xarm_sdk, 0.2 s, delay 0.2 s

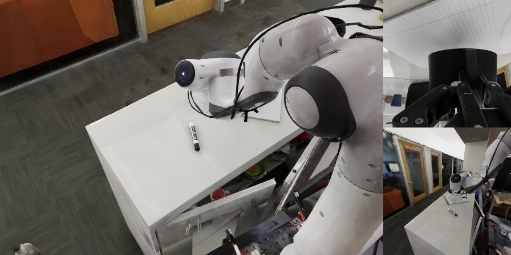R 600 -97 121, 32 -66 -68, 91 42 1, 13. Camera -69 403 922, 54 -29 -79, -47 -88 0
arm.set_servo_cartesian([599.6, -97.3, 120.7, 178.8, 47.3, 114.1])
arm.set_gripper_position(133)

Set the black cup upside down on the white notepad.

arm.set_servo_cartesian([586.6, -92.0, 76.5, 179.5, 59.9, 118.6])
arm.set_gripper_position(1)
